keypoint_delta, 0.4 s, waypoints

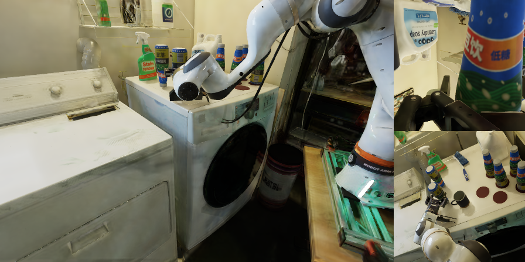R -76 189 948, -16 -1 99, -99 1 -16, 85. Camera 308, 2 49 87, 100 -4 0

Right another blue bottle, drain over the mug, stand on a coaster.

R500493500442503490558502510
